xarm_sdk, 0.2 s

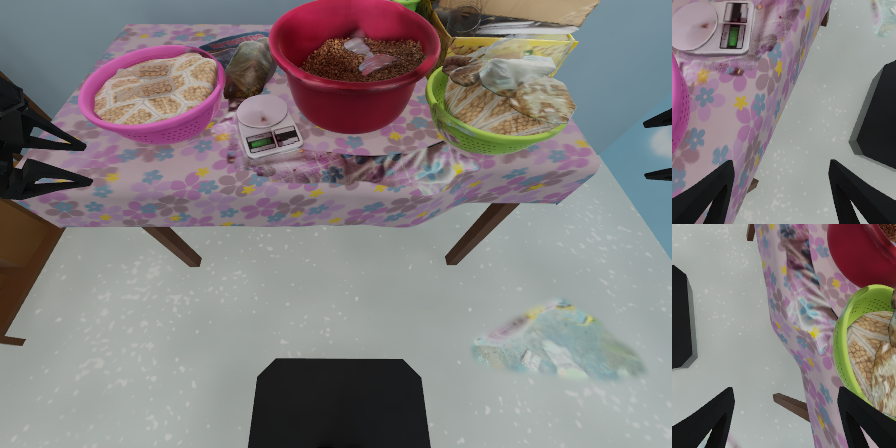R 482 -392 282, 38 56 -74, 92 -16 35, 70. L 505 412 218, 40 -51 -76, -89 -42 -19, 65. Base. Camera 219 24 529, 51 -1 -86, 0 -100 1
right.set_servo_cartesian([482.5, -391.8, 282.0, 154.5, -35.1, 95.5])
right.set_gripper_position(595)
left.set_servo_cartesian([505.2, 412.1, 218.0, -166.3, -38.3, -73.5])
left.set_gripper_position(549)
base.move(0.0, 0.0, 0.0)

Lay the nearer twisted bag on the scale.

right.set_servo_cartesian([482.5, -391.8, 282.0, 154.4, -35.1, 95.5])
right.set_gripper_position(601)
left.set_servo_cartesian([505.2, 412.2, 218.0, -166.2, -38.3, -73.5])
left.set_gripper_position(557)
base.move(9.5, 3.4, 0.0)
